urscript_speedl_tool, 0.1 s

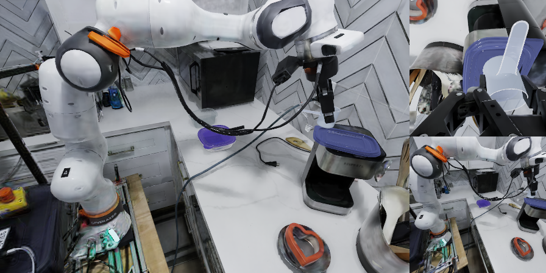R 333 273 482, 37 92 -15, 39 -1 92, 44. Camera 602, -1 57 82, 100 2 0

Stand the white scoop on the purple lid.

speedl(in_tool([0.135, 0.030, -0.037, 0.00, 0.00, 0.00]), a=5)
rq_move(242)
